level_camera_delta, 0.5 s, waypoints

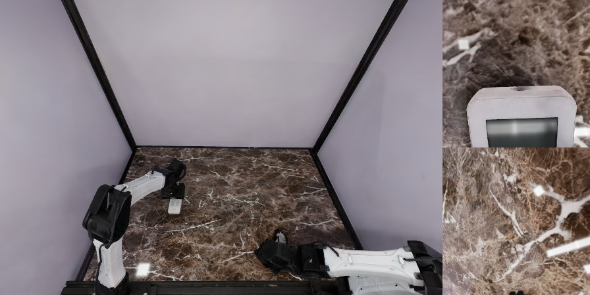R 158 792 212, -45 81 38, 62 59 -52, 0. L -200 841 474, 2 98 21, 100 -2 0, 55. Camera 874, 2 72 69, 100 -3 0

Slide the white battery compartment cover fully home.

R500500500499500500500 L500526496497501500493
